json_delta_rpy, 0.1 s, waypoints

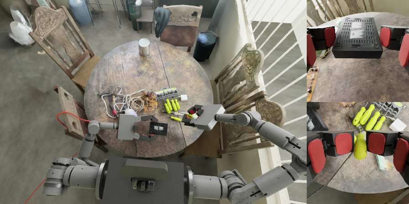R 452 -246 168, 31 46 -83, 80 -60 -3, 2. L 359 -32 78, 12 -92 -36, -92 3 -39, 74. Camera 28 -24 1317, 40 2 -91, 8 -100 1

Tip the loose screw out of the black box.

{"right": {"position": {"x": 21.2, "y": 20.2, "z": 3.1}, "rotation": {"roll": -2.5, "pitch": 1.1, "yaw": -4.5}, "grip": 0.00}, "left": {"position": {"x": -24.8, "y": 13.6, "z": -21.6}, "rotation": {"roll": 1.7, "pitch": 13.4, "yaw": 3.1}, "grip": 0.59}}
